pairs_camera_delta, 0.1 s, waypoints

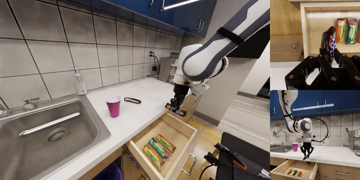R 246 118 516, -3 92 39, -77 23 -60, 30. Camera 553, 3 -91 -42

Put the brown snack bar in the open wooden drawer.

position x=-5 y=+41 z=-20 rotation rx=+1.5 ry=+0.3 rz=+0.4 grip=-30
